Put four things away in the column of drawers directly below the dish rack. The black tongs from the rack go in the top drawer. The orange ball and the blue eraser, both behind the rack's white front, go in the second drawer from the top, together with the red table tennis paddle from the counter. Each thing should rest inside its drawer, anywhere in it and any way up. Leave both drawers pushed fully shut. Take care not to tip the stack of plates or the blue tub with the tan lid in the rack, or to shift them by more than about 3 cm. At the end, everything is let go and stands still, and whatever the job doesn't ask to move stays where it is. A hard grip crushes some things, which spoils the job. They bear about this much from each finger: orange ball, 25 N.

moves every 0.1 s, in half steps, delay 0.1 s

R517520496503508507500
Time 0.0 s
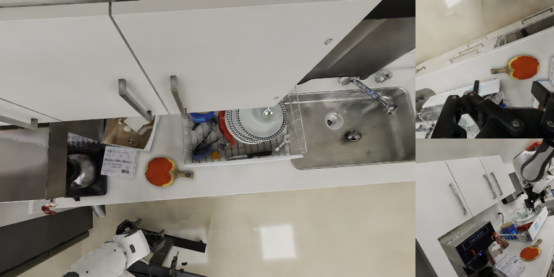C581 R456707205524596515408518535088e421620079

R537542490506516511500
R554560487508524518500
R565572485510528521500
R565572485510530521500
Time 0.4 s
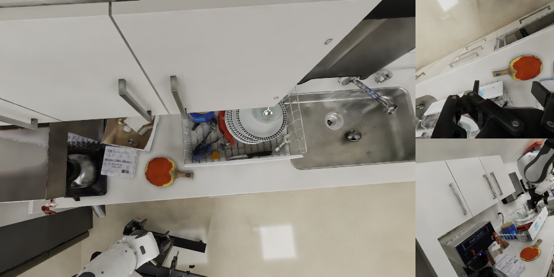C581 R460711204522596515409514540088e422620079

R562572487512530521500
R560570488511530523500
R558568488512530521500
R562568489512528521500
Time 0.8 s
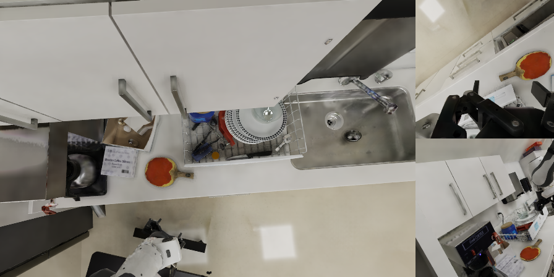C581 R470723200512598517417501555088e425619083

R564568487512528521500
R564568487510526521500
R566568488510526521500
R566570488510526519500
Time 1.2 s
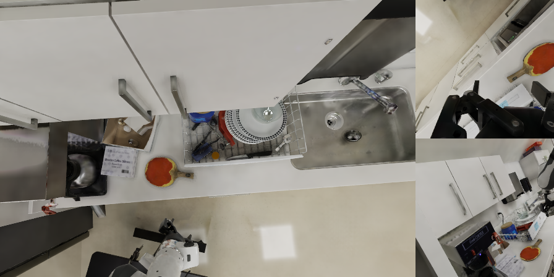C581 R479733198504598521427489567088e430618089

R566570490510526519500
R566572490510526519500
R566572490510526519500
R565570492511524517500
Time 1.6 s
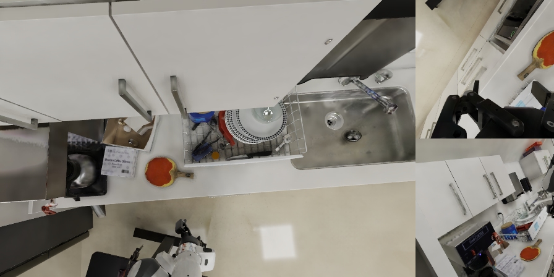C581 R488744195496597525440478577088e435619096

R568568498511524517500
R571568503511524517500
R574572506513524517500
R559552509508514510500
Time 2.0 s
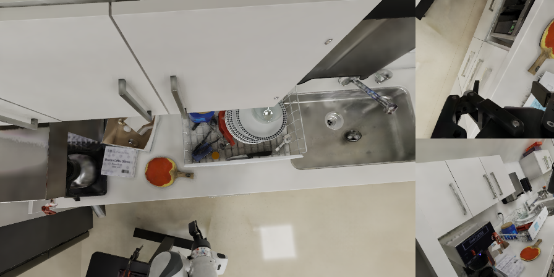C581 R496754192490594532454467583088e440620105

R559556511510514508460
R560558515512514511460
R569566513517516514460
R561556511514512511468
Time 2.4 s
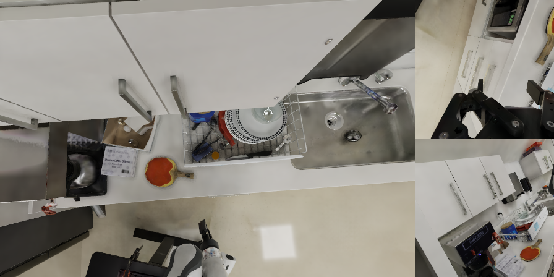C581 R503763192488592538465460585072e445624115

R564562514516512512477
R563564522520512511486
R566572527524514511495
R558562523519510508500
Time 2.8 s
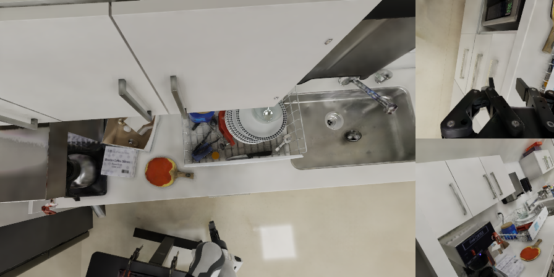C581 R511772192486587546475452584044e452629125

R560566527521508507500
R560568534525508507500
R565572539529510506500
R557562531525508506500
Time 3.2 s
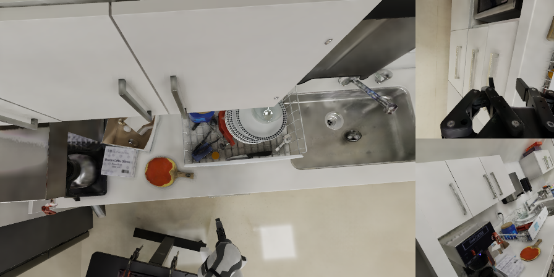C581 R518781194485582556482442580044e460637132

R559566531526508504500
R559568537530508502500
R564572543534508501500
R554558534527506500500
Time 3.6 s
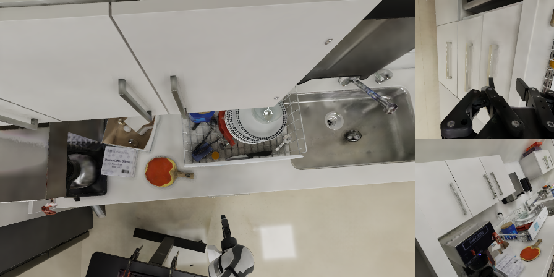C581 R525791197486573567488432572044e470646136

R556562535527506500500
R559564539531506501500
R564568547534508501500
R554558534527506500500
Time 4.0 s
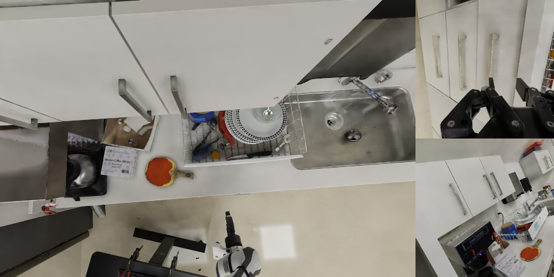C581 R531800200487564576492423563044e479657139

R556564535527506500500
R557564541529508500500
R559564548531508499500
R552568561529508498500
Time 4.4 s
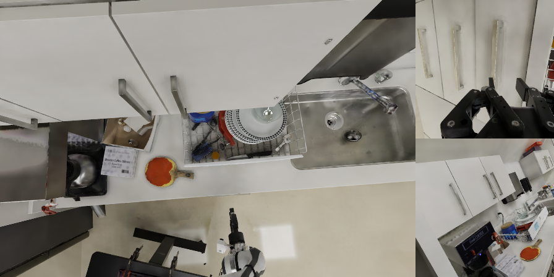C581 R537809204489554584495416553044e487670139

R544570571525506499500
R533552565519504498500
R524542569513502499500
R519532572509502498500
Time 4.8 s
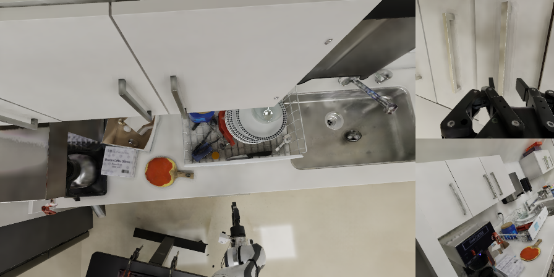C581 R540819212491545589498411545044e492683139

R518524567505502497500
R515524561
R514522548
R512520537
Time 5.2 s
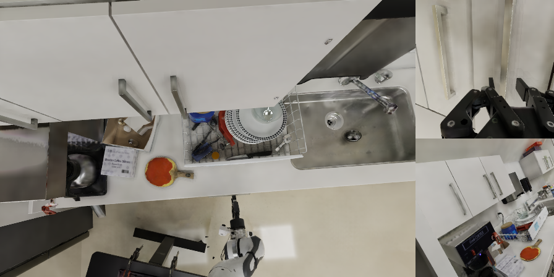C581 R541822220491542590496409542044e492690141

R515514524
R515510516
R516506510500504500460
R515504507500504500460
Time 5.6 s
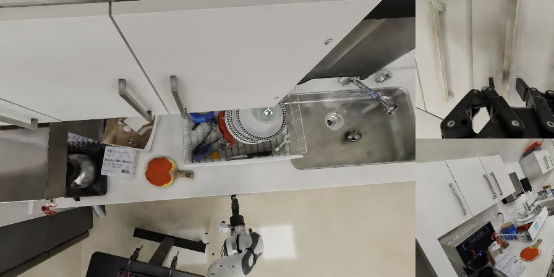C581 R541823223491542590496409542042e492692142

R515504507500504500460
R511504506500502502469
R507502506500502502478
R504506499498502502485
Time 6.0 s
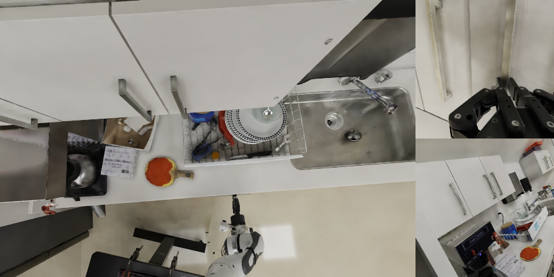C581 R542823224492542591496409541016e492693142

R504506499498502502484
R504506499498502500484
R504506499
R504506499
R504506499
R504506499
R506506471
R508506442
R511506412
R513506384
R516506360
R514506378
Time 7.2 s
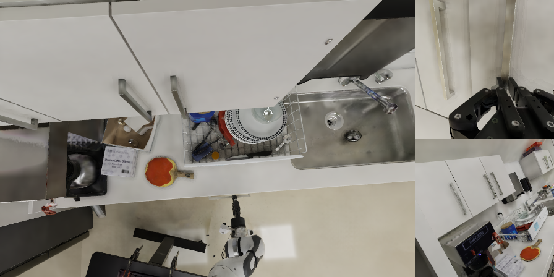C581 R542823219492540591497408540016e493692140

R513506374494502499490
R515508374492502498490
R514508368492502498490
R512508390492502498490
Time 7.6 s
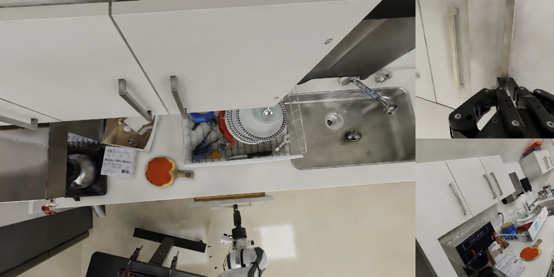C581 R543823207491539592497408539016e496690135

R513508384492502498490
R514508378492502498490
R514508368493502496490
R512508388493502496490
